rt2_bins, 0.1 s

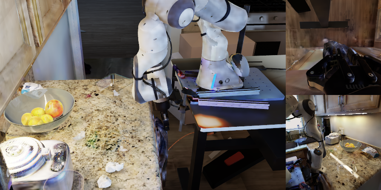R 208 28 -132, -20 8 -98, 6 100 7, 25. Camera 468 1233 796, -10 -85 -51, -99 11 0

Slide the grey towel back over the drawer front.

0 133 128 128 127 121 128 180
